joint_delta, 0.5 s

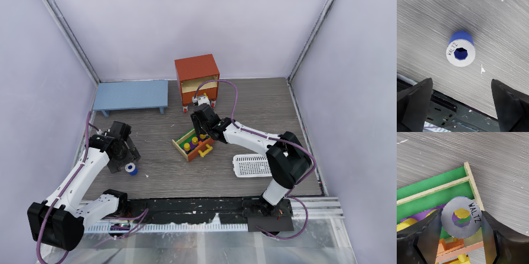R joints 42 95 64 -13 18 14, 345 -39 121, 71 25 -66, 35 -94 3, 43. L joints -14 59 46 -64 -15 -46, 168 281 113, 28 19 -94, 55 -83 -1, 72. Camera -164 -24 929, 51 0 -86, -1 -100 -1

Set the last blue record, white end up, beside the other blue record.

R504511500502511500457 L500500500500500500501
